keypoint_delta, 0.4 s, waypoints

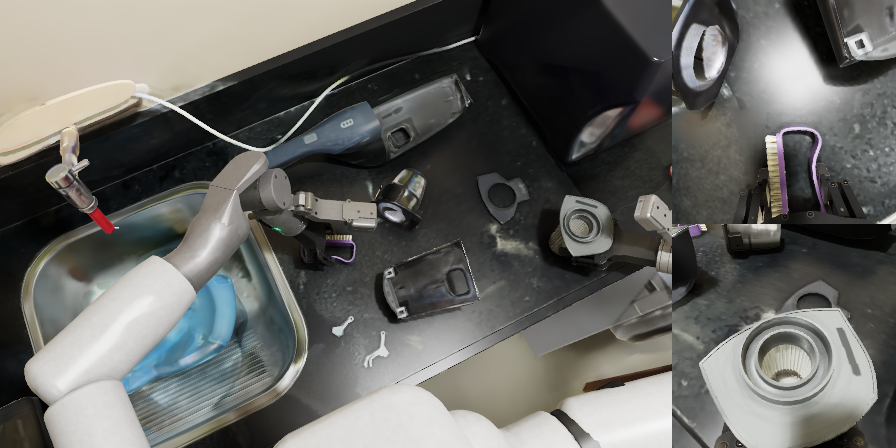R 414 949 330, -79 50 36, 42 0 91, 50. L -12 971 322, 39 92 -2, -4 0 -100, 45. Camera 997, 0 94 35, 100 0 0

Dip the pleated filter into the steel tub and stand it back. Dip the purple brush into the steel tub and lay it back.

R500511500518501538484501462 L499505500499500547495500458
